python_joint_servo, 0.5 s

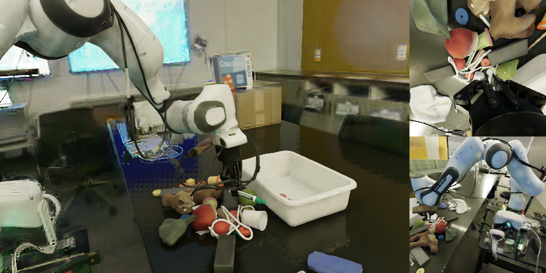R joints 40 49 -19 -94 9 143 70, 642 255 95, 10 -12 -99, 76 65 0, 16. Camera 268 -431 528, 36 89 -30, 92 -39 -7
arm.servo_j([0.700, 0.857, -0.324, -1.644, 0.158, 2.498, 1.228])
arm.gripper.move(0.016)

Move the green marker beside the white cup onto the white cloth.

arm.servo_j([0.716, 0.858, -0.346, -1.651, 0.156, 2.504, 1.247])
arm.gripper.move(0.000)
